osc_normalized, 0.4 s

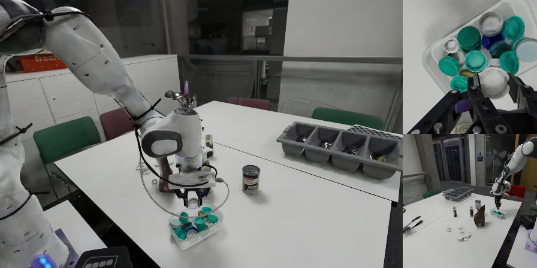R 422 -223 102, 0 1 -100, -69 73 1, 39. Camera 30 -659 636, 66 63 -42, 67 -74 -6

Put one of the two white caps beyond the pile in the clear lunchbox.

[0.046, -0.120, -0.095, 0.002, 0.003, 0.023, 1.00]
